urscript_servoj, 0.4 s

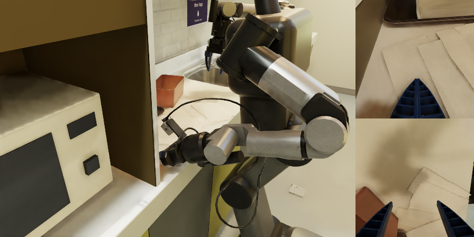R joints -41 -88 22 -120 -99 88 54, 310 -278 154, 3 12 -99, -98 18 -1, 71. L joints 58 20 -1 -138 -157 -14 -83, 237 300 11, 87 0 -50, 0 -100 0, 0. Camera -229 878 554, 48 -74 -47, -84 -55 0
servoj([-0.7159, -1.5349, 0.3835, -2.0978, -1.7286, 1.5400, 0.9456]) # right
rq_move(78) # right
servoj([1.0046, 0.3487, -0.0152, -2.4102, -2.7371, -0.2372, -1.4477]) # left
rq_move(255) # left

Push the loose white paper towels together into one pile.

rq_move(81) # right
servoj([0.9921, 0.3494, -0.0186, -2.3954, -2.7375, -0.2292, -1.4463]) # left
